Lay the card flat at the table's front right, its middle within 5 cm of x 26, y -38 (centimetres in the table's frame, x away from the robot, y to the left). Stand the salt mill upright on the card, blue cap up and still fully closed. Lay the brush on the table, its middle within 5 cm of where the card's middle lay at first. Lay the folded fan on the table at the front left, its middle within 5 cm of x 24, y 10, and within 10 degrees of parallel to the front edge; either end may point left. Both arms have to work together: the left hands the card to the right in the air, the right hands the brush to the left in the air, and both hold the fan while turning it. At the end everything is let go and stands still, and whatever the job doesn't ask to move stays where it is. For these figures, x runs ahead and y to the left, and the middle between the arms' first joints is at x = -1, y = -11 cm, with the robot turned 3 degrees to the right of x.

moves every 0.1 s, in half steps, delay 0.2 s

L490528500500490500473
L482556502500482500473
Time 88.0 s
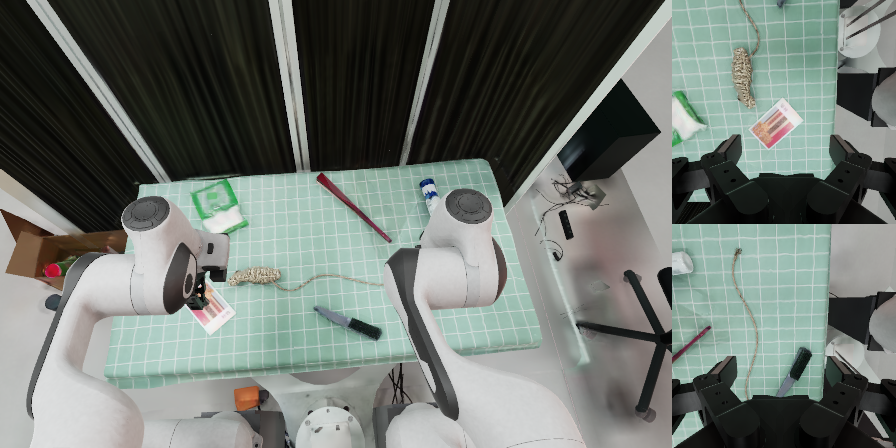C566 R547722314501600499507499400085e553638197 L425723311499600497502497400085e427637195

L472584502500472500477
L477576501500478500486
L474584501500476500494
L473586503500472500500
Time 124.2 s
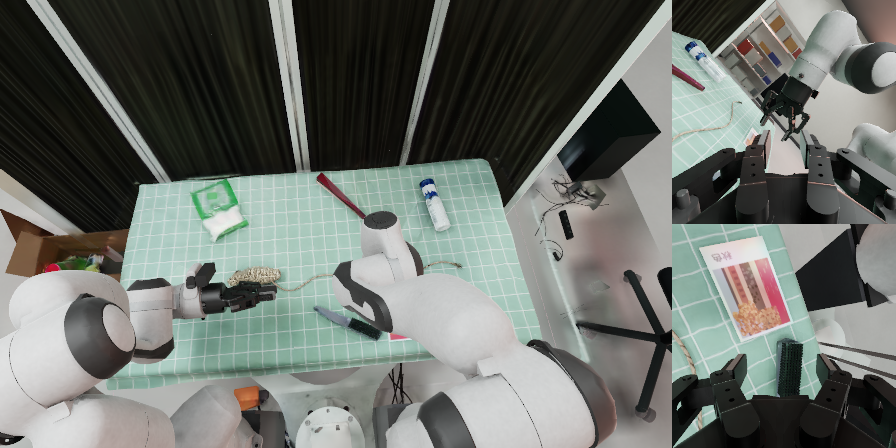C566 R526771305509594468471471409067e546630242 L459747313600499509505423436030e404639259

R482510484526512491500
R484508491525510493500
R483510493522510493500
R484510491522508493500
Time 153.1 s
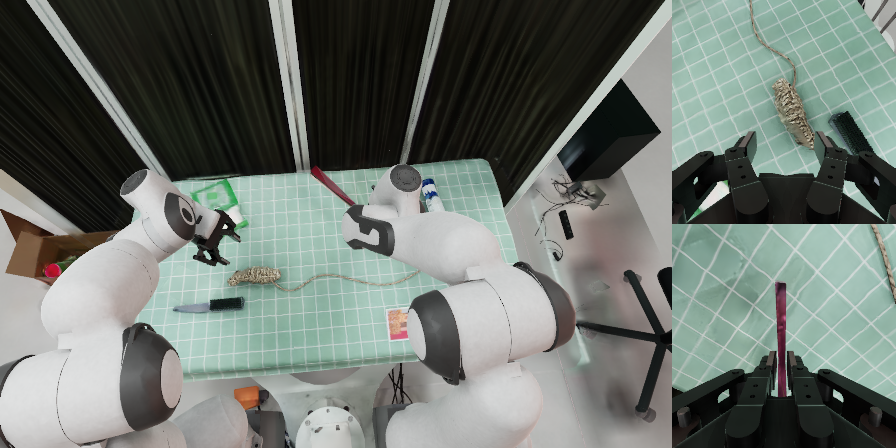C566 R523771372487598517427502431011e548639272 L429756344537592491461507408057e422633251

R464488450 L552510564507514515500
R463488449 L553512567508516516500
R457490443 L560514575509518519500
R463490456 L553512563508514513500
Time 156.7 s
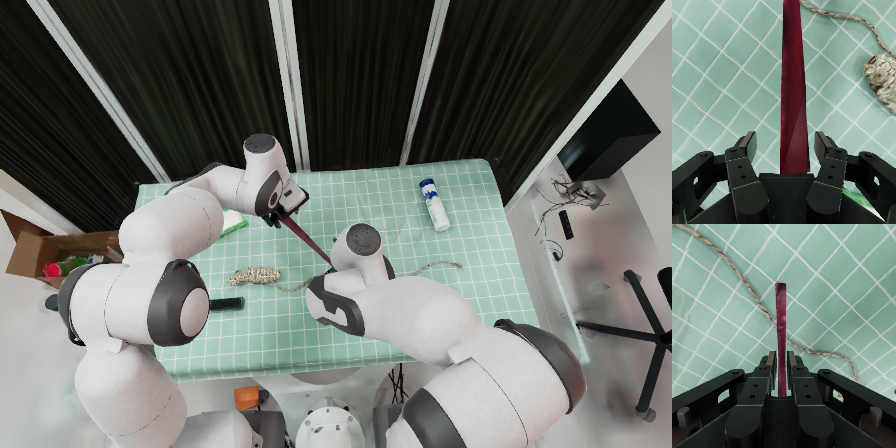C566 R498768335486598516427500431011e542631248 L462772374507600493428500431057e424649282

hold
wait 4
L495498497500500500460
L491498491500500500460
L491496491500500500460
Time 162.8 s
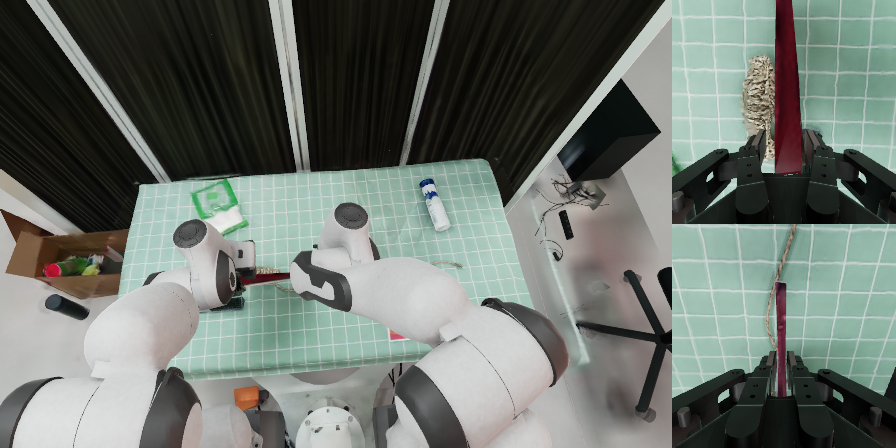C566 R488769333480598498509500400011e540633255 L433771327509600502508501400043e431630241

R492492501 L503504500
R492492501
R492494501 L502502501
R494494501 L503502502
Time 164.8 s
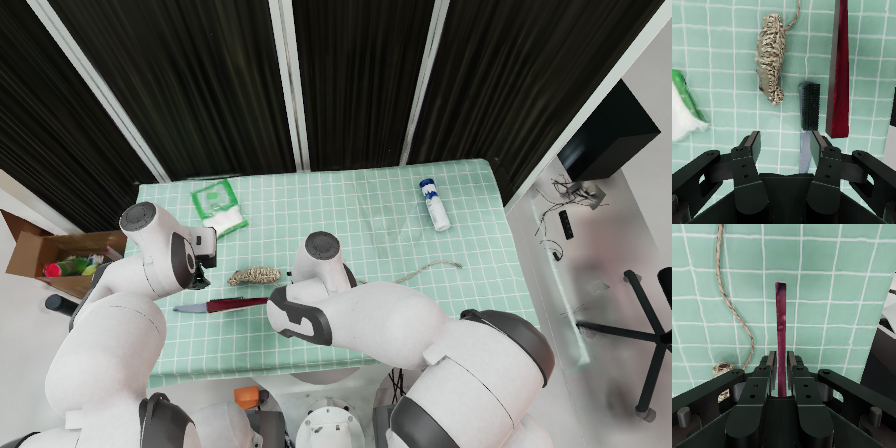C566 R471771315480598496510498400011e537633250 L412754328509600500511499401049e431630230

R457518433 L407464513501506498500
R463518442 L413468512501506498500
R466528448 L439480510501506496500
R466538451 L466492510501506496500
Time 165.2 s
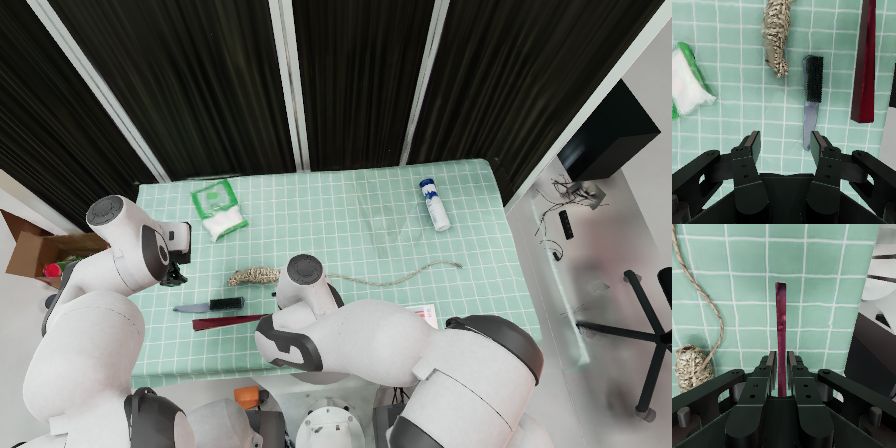C566 R463773304480598497509499400011e535633248 L399749329508600500511500401049e430630230

R472552463 L486500510500506497500
R477564471 L494502508500506497500
R486554485 L495500507500506497500
R488554489 L495498507501506498500
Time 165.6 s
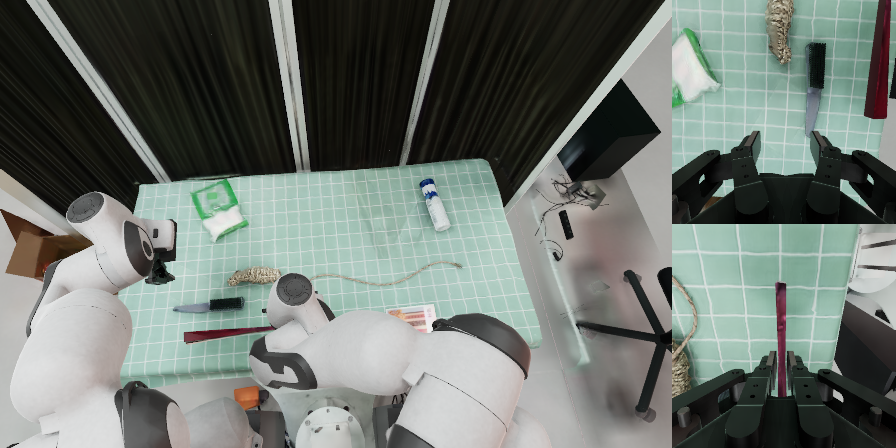C566 R459776297480598498508500400011e532633248 L393747329509600501511500401049e428630231

R490550493 L497498505
R487546493 L498500503
R488538496
R490534497
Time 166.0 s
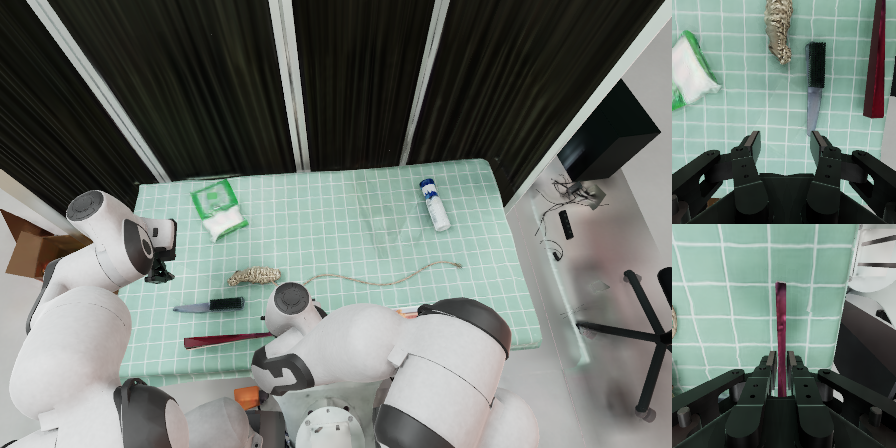C566 R457782294480598498508499400011e529635254 L393747330509600500509500400049e428630232

R488532499
R488530499
R487532498
R487532498
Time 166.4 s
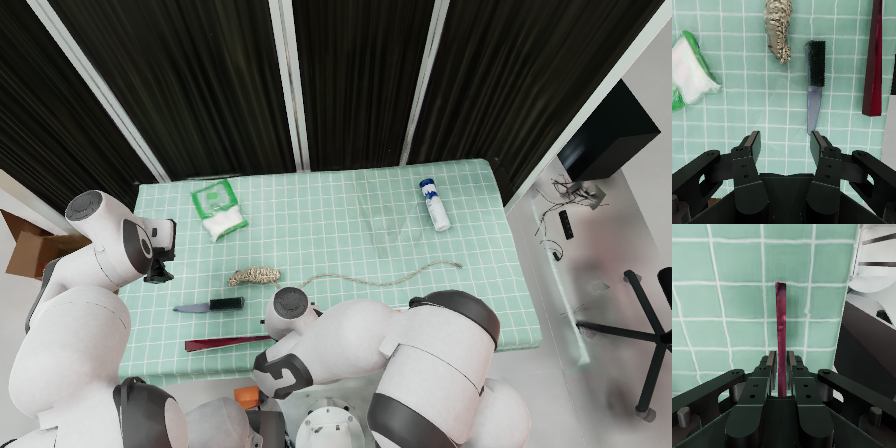C566 R457785293480598498508499400011e527637257 L393747330509600500508500400049e428630232

R486532500
R487526501
R488522503
R489518505
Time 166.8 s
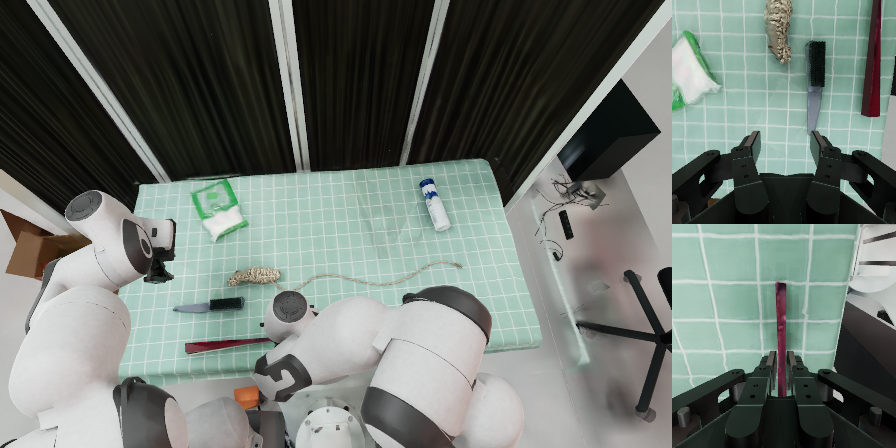C566 R456788292480598498508499400011e526638258 L393747330509600500509500400049e428630232

R491514506
R491514506
R491514506
R492512504
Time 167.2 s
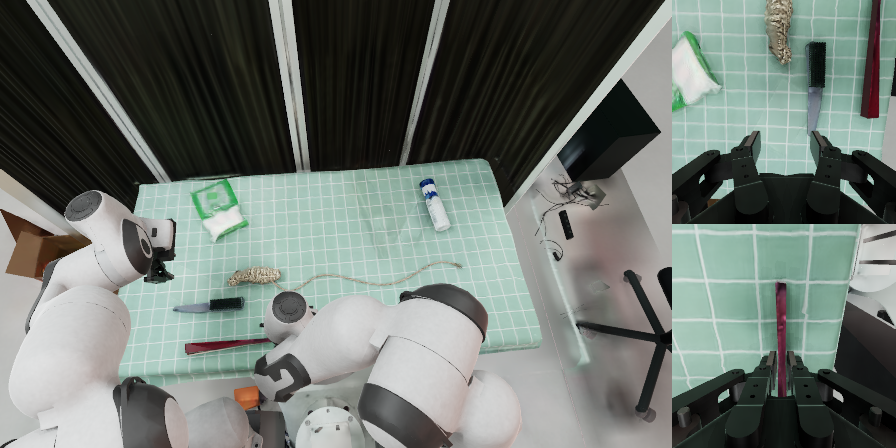C566 R456788292480598498508499400011e525638259 L393747330509600501509500400049e428630232

R496510502
R497506500
hold
hold
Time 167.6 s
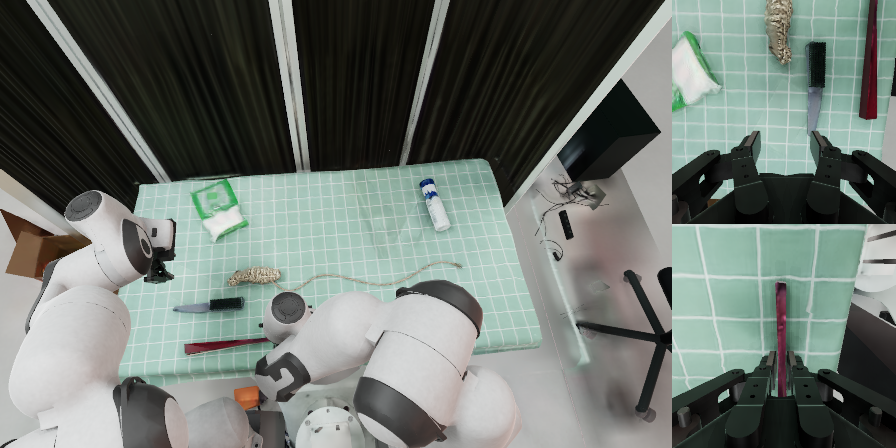C566 R455790292480598498509500400011e524639261 L393747330509600501509500400049e428630232

R500496500
R502496501
R503496500
R503496500
R503496500
R503496500
R503496500
R503496500
R503496500
R503496500
R503498500
R503498500
R504498498
R504500498
R504500498
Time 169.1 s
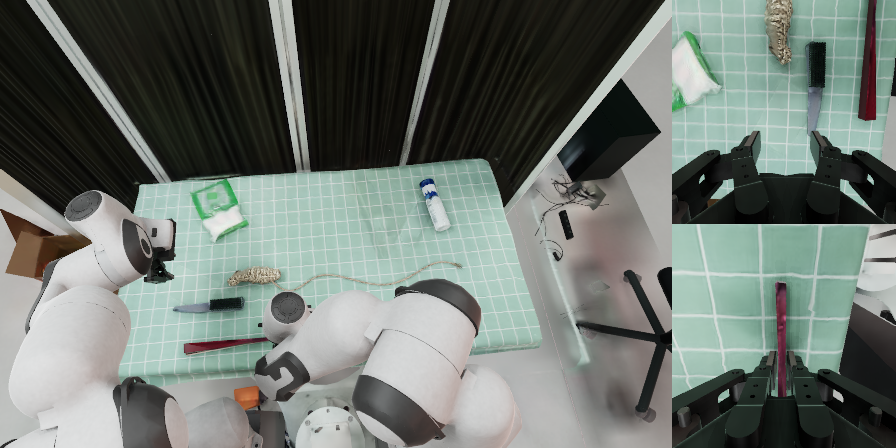C566 R455790293480598498509500400011e523640261 L393747330509600501509500400049e428630232

R504500498
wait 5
R500500500499500502540
R500500500499500502540
R500500500499500502540
R501500498500500500540
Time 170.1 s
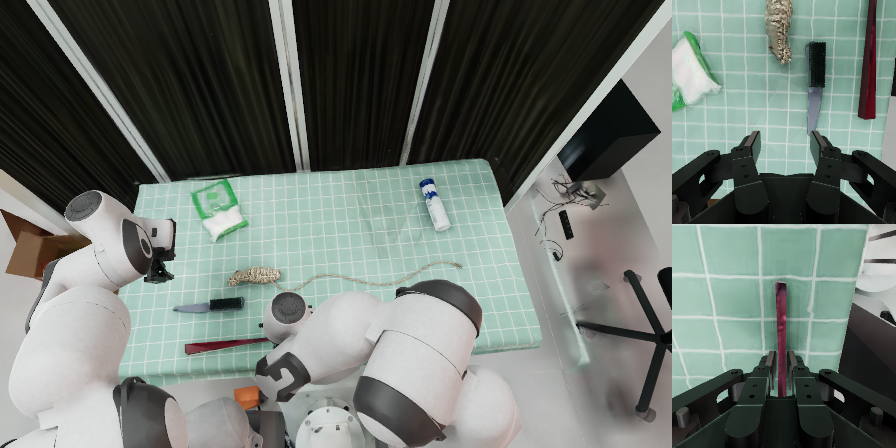C566 R455790293480598499509500400017e524640261 L393747330509600501509500400049e428630232

R501500498500500500540
R501498498500500500536
R518460503500498500527
R535424506500496500518
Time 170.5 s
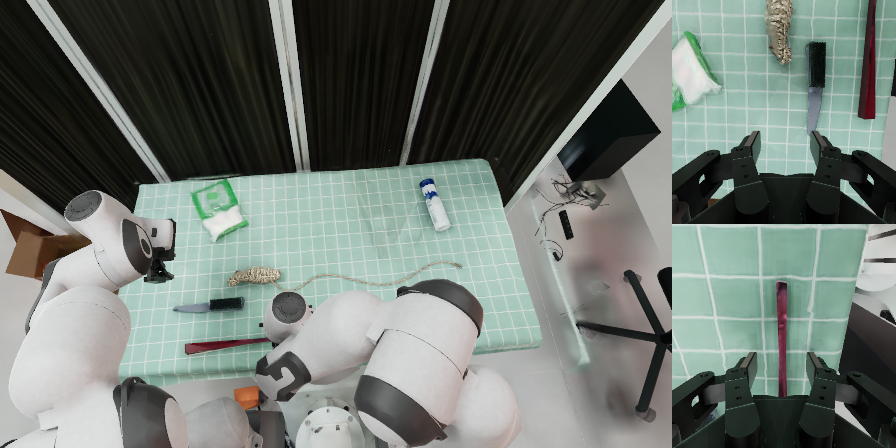C566 R455790293479598498509500400053e524639261 L393747330509600501509500400049e428630232

R561404524500488500509
R581398541500480500500
R589420554501474498500
R587444557500470500500
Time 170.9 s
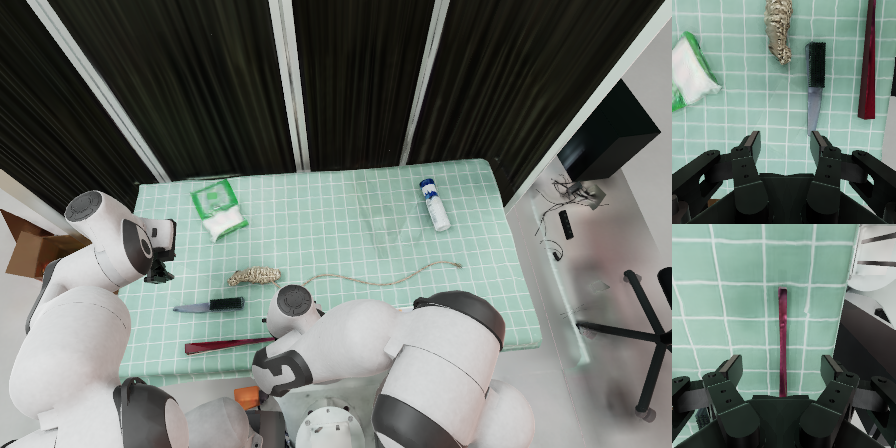C566 R459782294478598496510498401075e530635254 L393747330509600501509500400049e428630232

R579464554500468500500
R574480555499466502500
R570486557498466503500
R567488560495466504500
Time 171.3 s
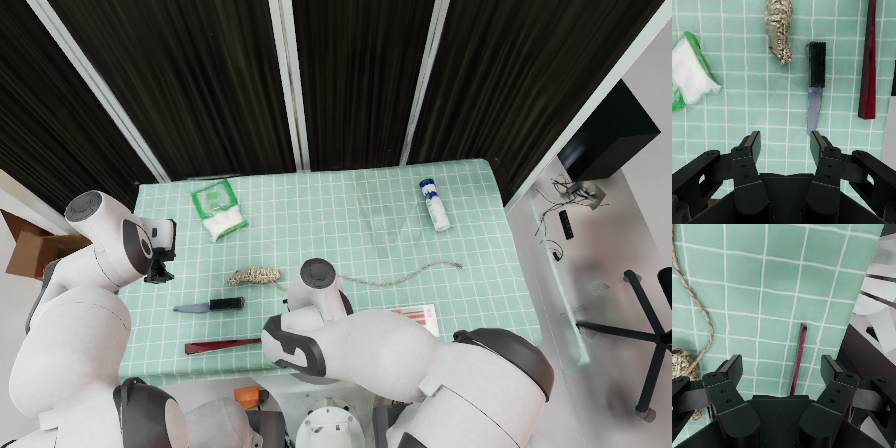C566 R472773303480598495523499403075e537631243 L393747330509600501509500400049e428630232

R545490547495474504500
R543488553496472502500
R545488557496468502500
R557490565496464502500
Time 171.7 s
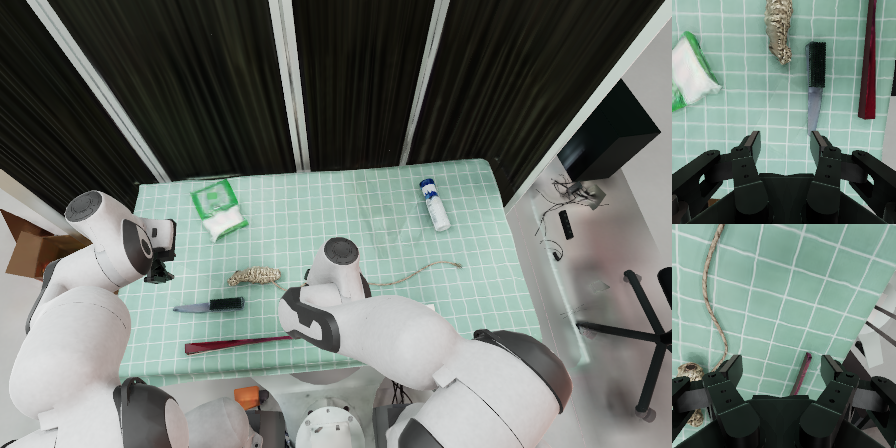C566 R482772310479597491535498406075e539631244 L393747330509600501509500400049e428630232

R545494554496472502500
R549496559496472502500
R550500560496468502500
R559500569494464501500
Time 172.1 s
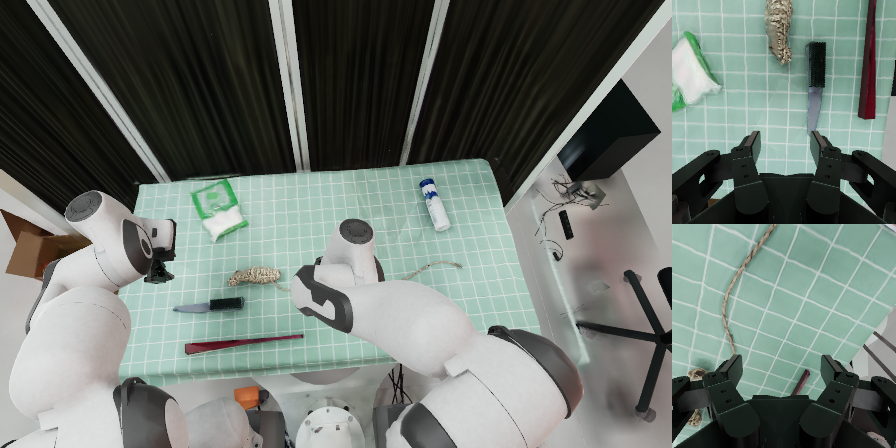C566 R490769317480597488547499412075e541631246 L393747330509600501509500400049e428630232

R544504559494472501500
R548504564494472501500
R551506566494470501500
R561504573494464501500
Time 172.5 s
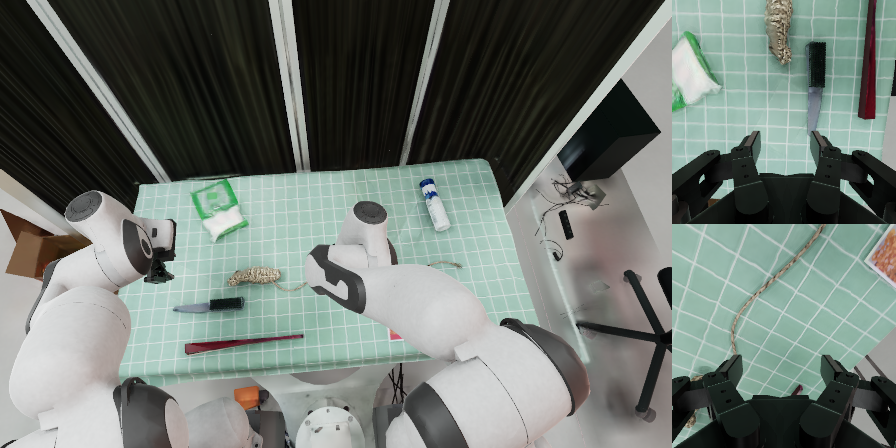C566 R499767325481597485558498418075e543632249 L393747330509600501509500400049e428630232

R547506561494472501500
R552508564494472501500
R557510568494470501500
R565508574494466501500
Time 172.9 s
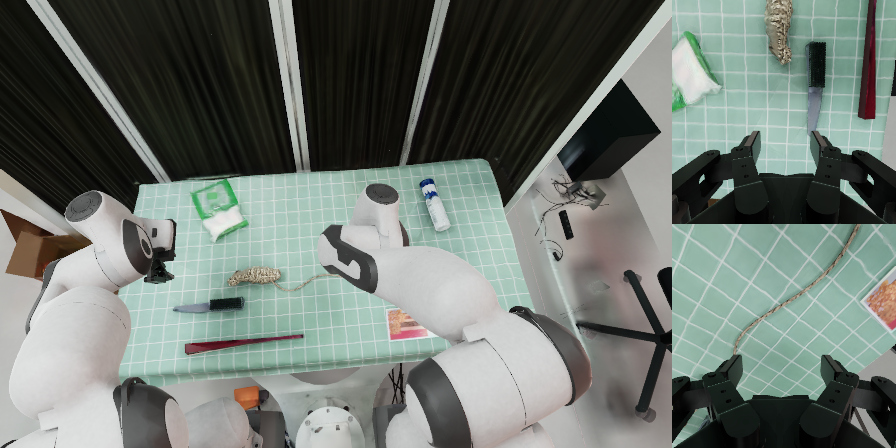C566 R507766332483597482568498426075e544632254 L393747330509600501509500400049e428630232

R552510562494472501500
R557514565494472501500
R560518567494468501500
R570518574493464500500
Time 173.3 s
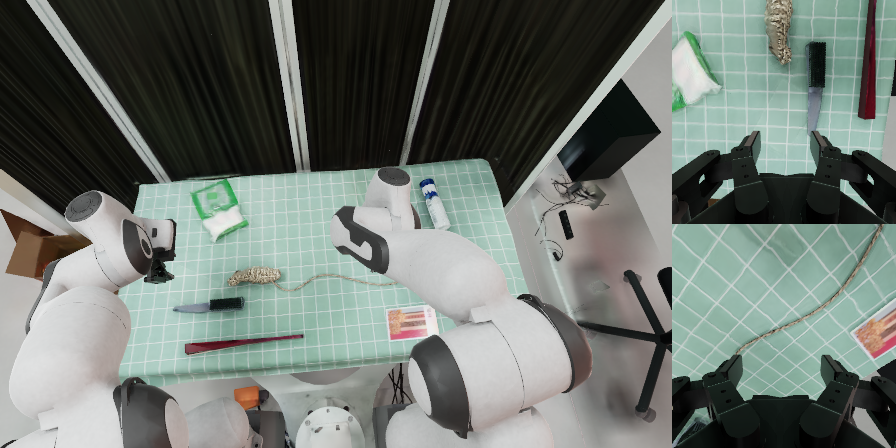C566 R515765339485597479576498435075e546634259 L393747330509600501509500400049e428630232

R556520562493472500500
R558524566494472501500
R563526570494470501500
R573528577493466500500
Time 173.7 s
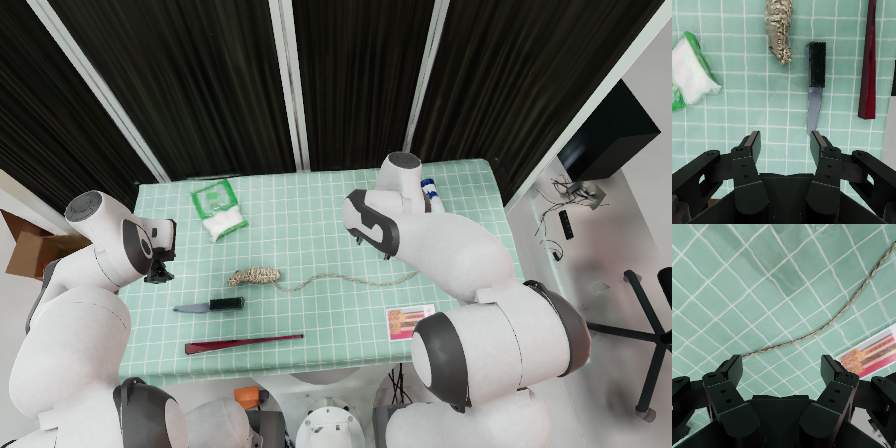C566 R523765347487596476584498446075e548636265 L393747330509600501509500400049e428630232

R558526563493472500500
R561528566493472500500
R566530569493470500500
R576530576493466500500
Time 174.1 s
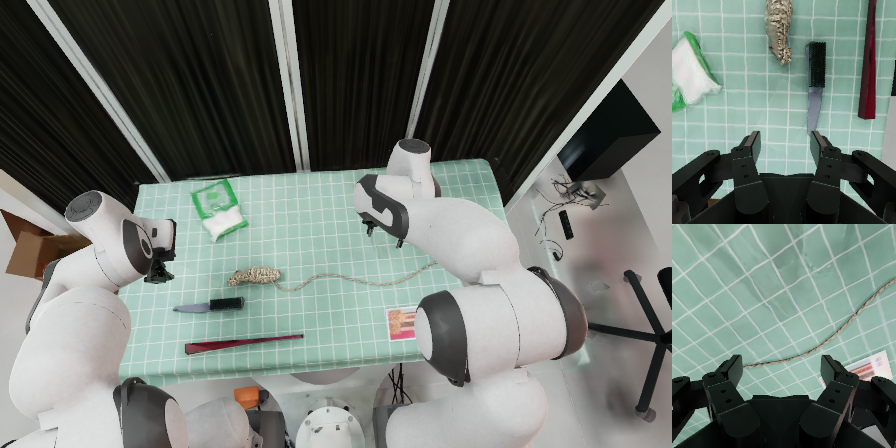C566 R531766355489596474590498457075e551639272 L393747330509600501509500400049e428630232

R562530564496472499500
R566532566496472499500
R570532567494470498500
R577532575494466498500
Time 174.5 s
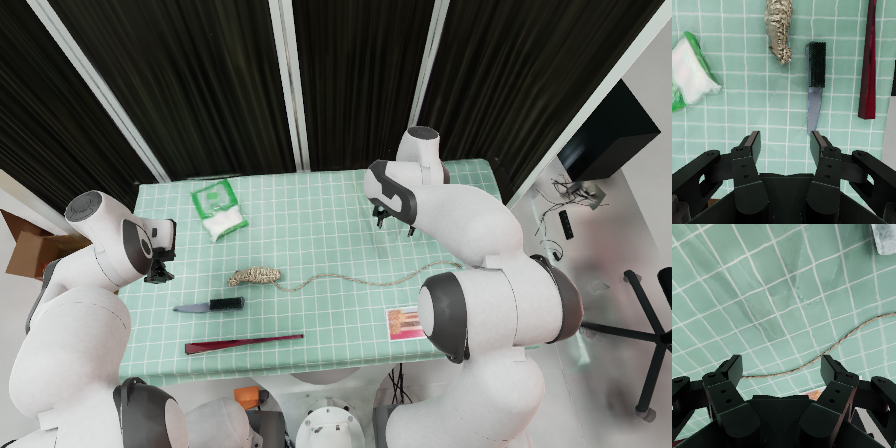C566 R539767362492596472595499469075e553643279 L393747330509600501509500400049e428630232

R563530563494472498500
R567532565493472500500
R572534568493470500500
R580534577494466498500
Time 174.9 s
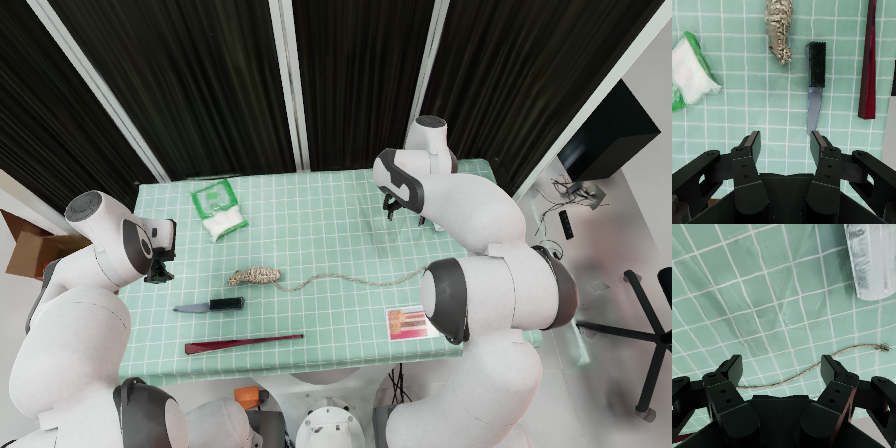C566 R547768370495595470598499481075e555648285 L393747330509600501509500400049e428630232

R566534562494474498500
R568536563494472498500
R573536567494470498500
R577536572494468498500
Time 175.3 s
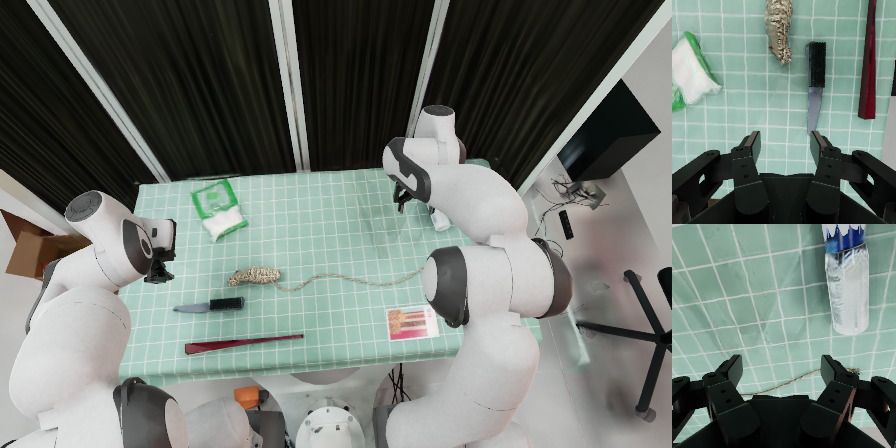C566 R556769378498595469600500494075e558654291 L393747330509600501509500400049e428630232

R566534562494474498500
R563534557494476498500
R556534550495478497500
R552532547495478497500
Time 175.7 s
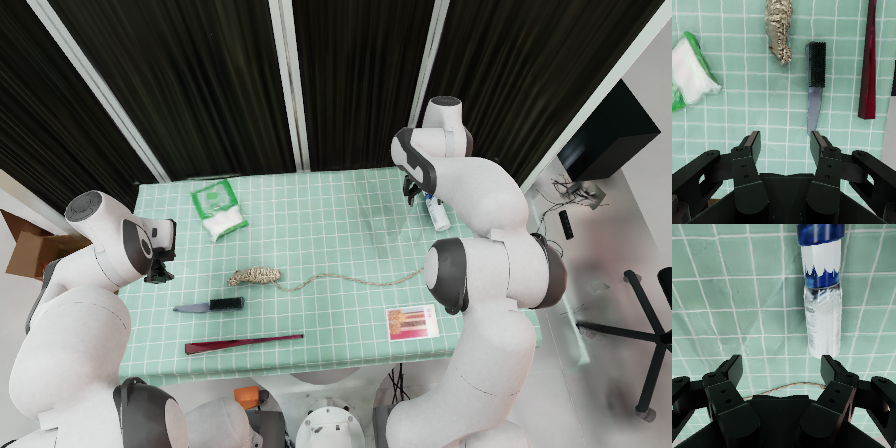C566 R564771385501595468600501506075e560660296 L393747330509600501509500400049e428630232

R547532541495480497500
R543530536495482497500
R540530531493486495500
R537528527493488495500
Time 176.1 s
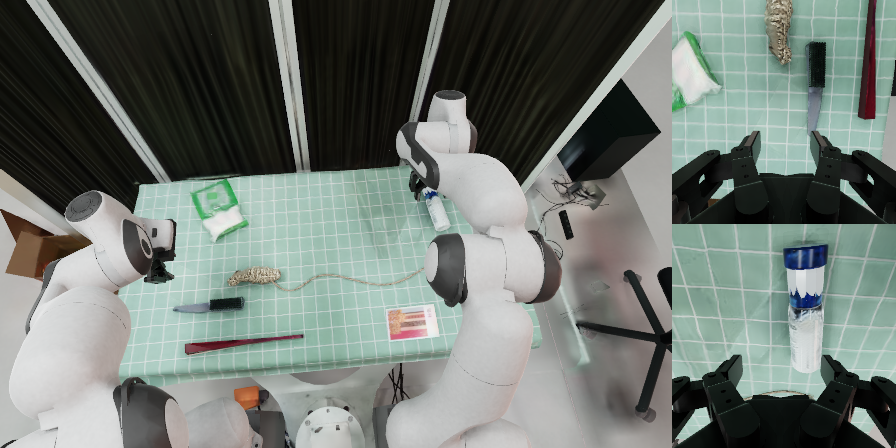C566 R569772390503595468599502514075e562665300 L393747330509600501509500400049e428630232

R536528526496488495500
R535528523496488495500
R535528523496488495500
R530528517495490497500
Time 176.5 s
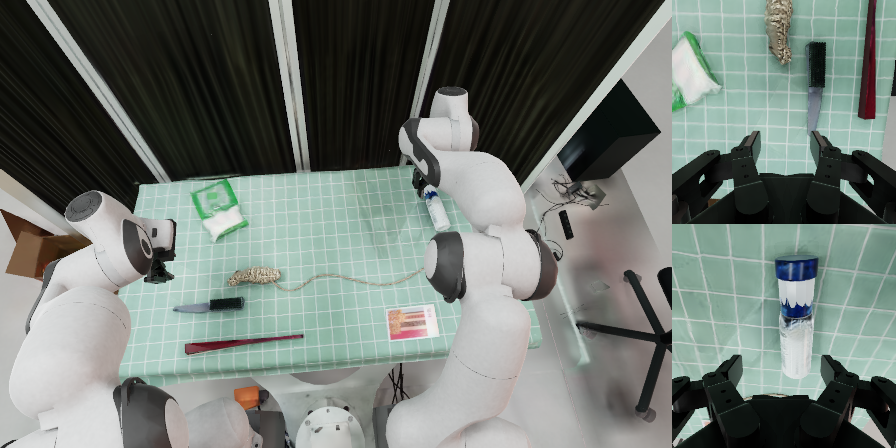C566 R571772393504595468598502518075e562668302 L393747330509600501509500400049e428630232

R527528514495492497500
R523528509496492495500
R521526508496494495500
R521524505496494495500
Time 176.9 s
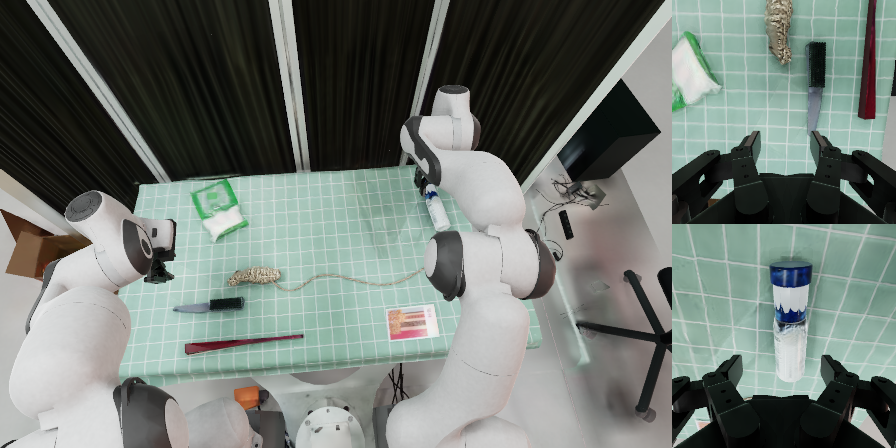C566 R573772395504595468598502520075e563670303 L393747330509600501509500400049e428630232

R520524507496494495500
R517522504496496495500
R511518505
R505510503
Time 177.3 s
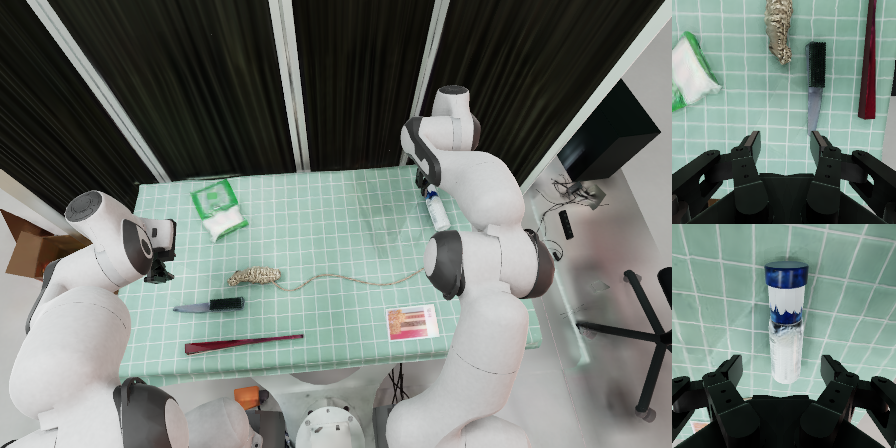C566 R574774395506594467598501522075e563672304 L393747330509600501509500400049e428630232

hold
R497494500
R497492500
R498494499
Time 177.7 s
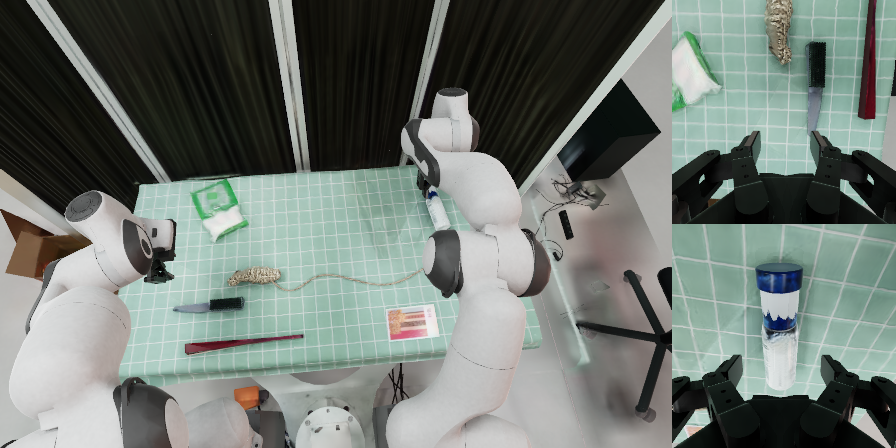C566 R576776396507594466597500522075e563674305 L393747330509600501509500400049e428630232

R501496496
R501498496
R501498496
R499498494
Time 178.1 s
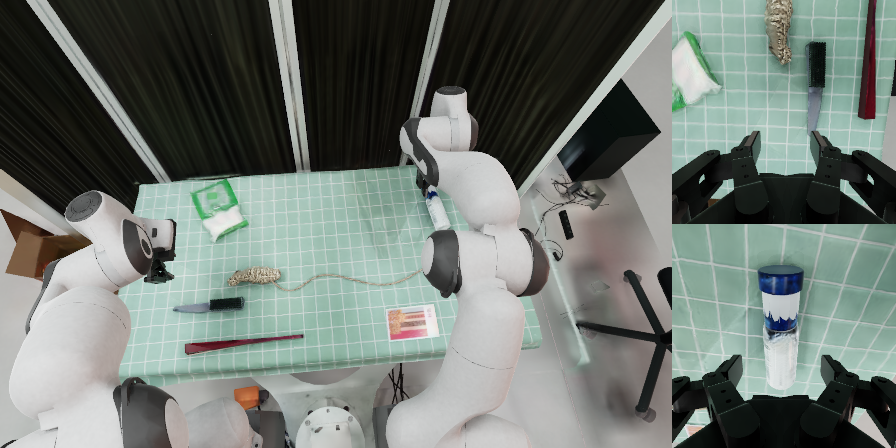C566 R575776396508594466597500523075e562674305 L393747330509600501509500400049e428630232

R499498494
R499498494
R499498494
R499500494
R499500494
R498498496
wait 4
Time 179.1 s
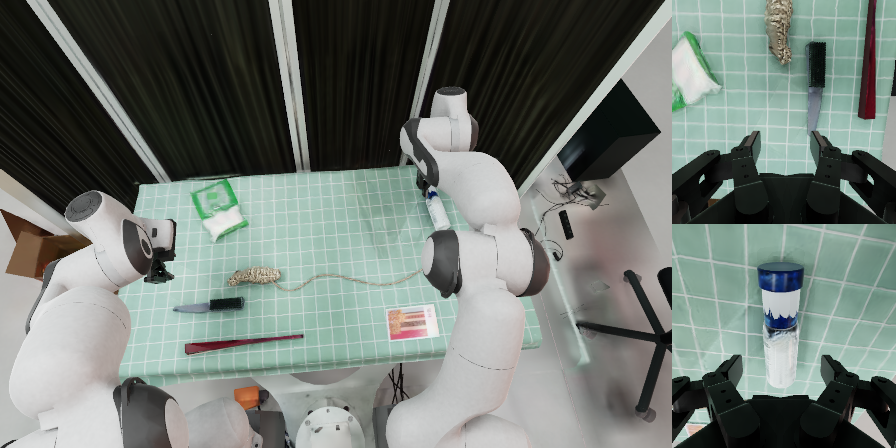C566 R575776395508594466597500523075e562674305 L393747330509600501509500400049e428630232

hold
hold
R502526494
R503546485
R504548488
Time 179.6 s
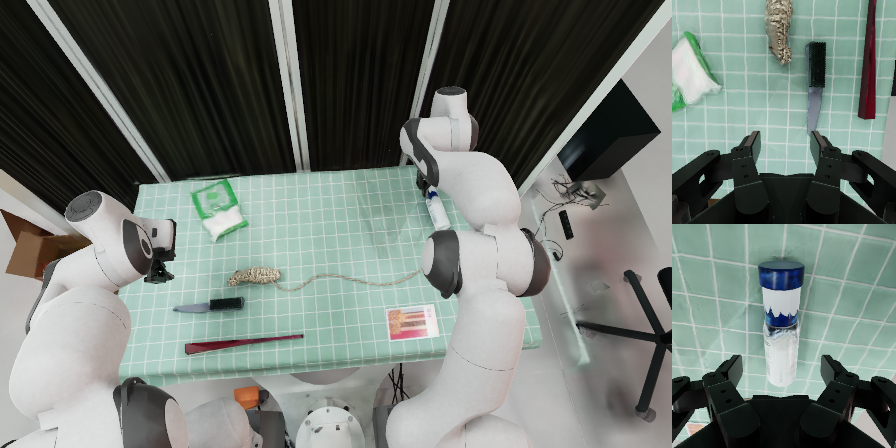C566 R575775395508594466597500523075e562674305 L393747330509600501509500400049e428630232

R507552487
R506548492
R506544495
R504536498
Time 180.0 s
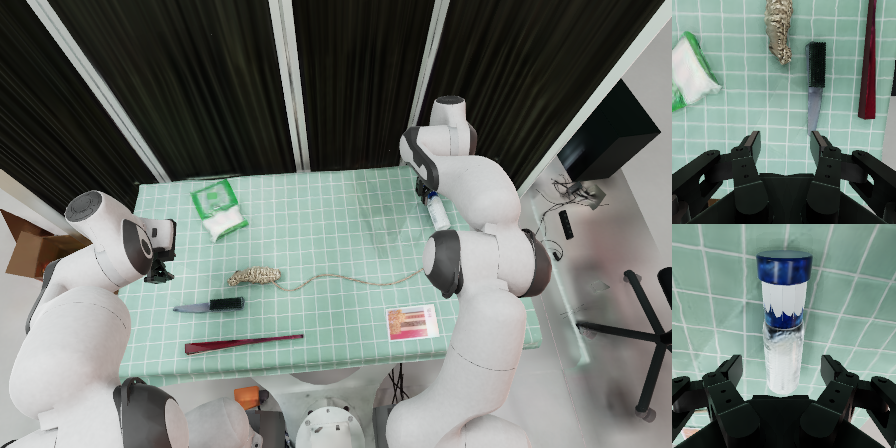C566 R575781392507593465597501523075e563674305 L393747330509600501509500400049e428630232

R504532501
R505528503
R505528503
R507528505
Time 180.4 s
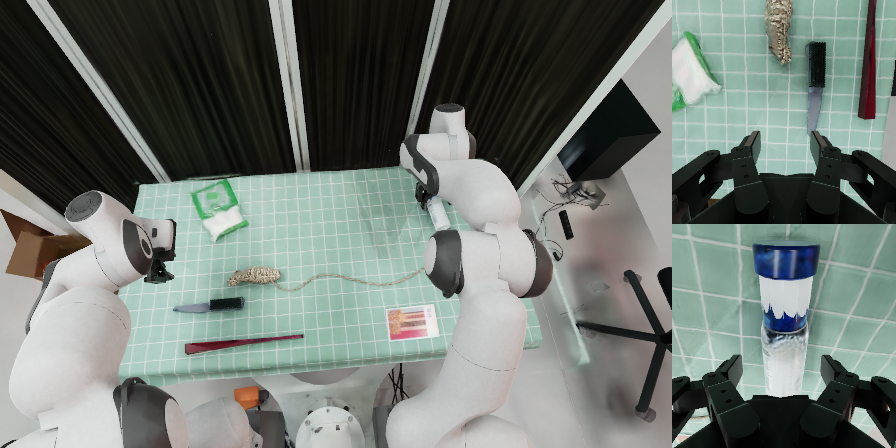C566 R576786390507593465597501523075e563674305 L393747330509600501509500400049e428630232

R505528506
R505530506
R506526509
R505522511
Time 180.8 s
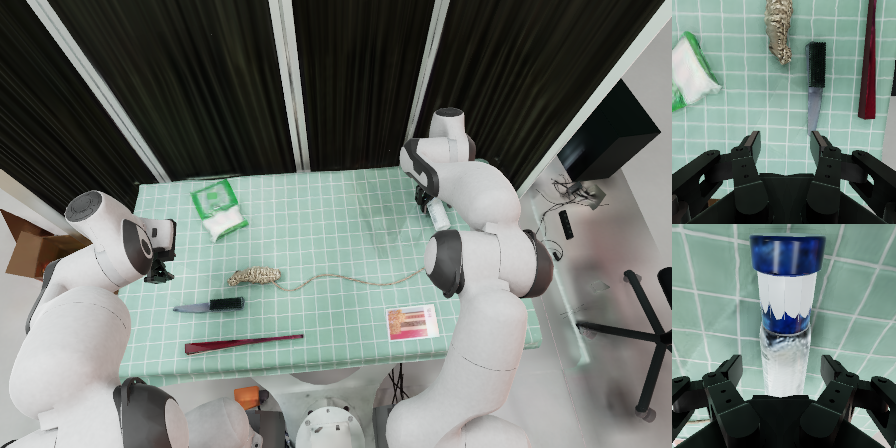C566 R576788389507593465597501523075e564674305 L393747330509600501509500400049e428630232

R505518513
R505516513
R505514513
R505514513
